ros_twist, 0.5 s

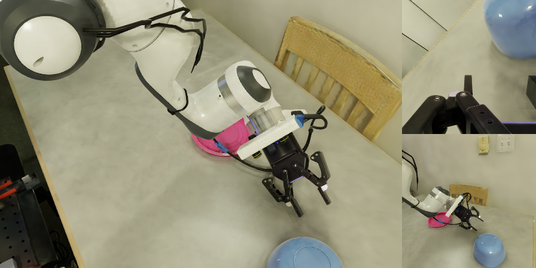R 674 -286 48, -6 -91 -42, -70 33 -63, 58. Camera 278 -486 677, 36 58 -73, 85 -53 0

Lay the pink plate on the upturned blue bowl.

twist: {linear: {x: 0.004, y: 0.037, z: 0.049}, angular: {x: 0.01, y: 0.00, z: 0.00}}
gripper: {position: 0.058}
